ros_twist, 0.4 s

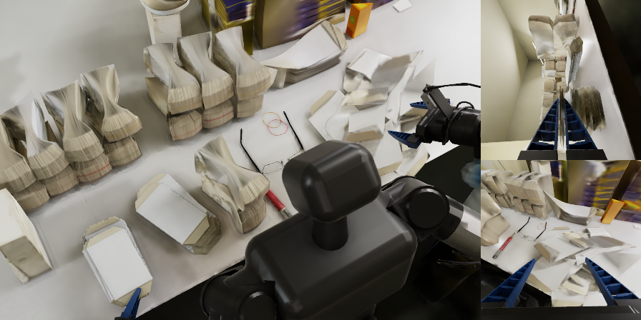R 236 -409 180, 74 32 -59, 37 -93 -4, 101. L 196 373 83, 72 -70 -5, -5 2 -100, 9. Camera -317 385 1667, 39 -23 -89, -50 -87 0

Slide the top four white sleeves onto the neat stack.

right_twist: {linear: {x: 0.000, y: 0.000, z: 0.000}, angular: {x: 0.00, y: 0.00, z: 0.00}}
right_gripper: {position: 0.101}
left_twist: {linear: {x: 0.015, y: 0.002, z: -0.029}, angular: {x: 0.00, y: 0.00, z: -0.01}}
left_gripper: {position: 0.000}
